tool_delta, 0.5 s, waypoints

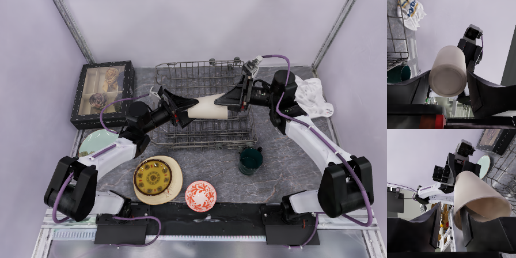R 60 620 455, -97 2 23, 10 93 35, 35. L -21 671 469, 85 -2 52, -4 -100 1, 68. Camera 950, -3 87 50, 100 4 0

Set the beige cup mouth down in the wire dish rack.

R498505424499500503501 L506499501507497509459
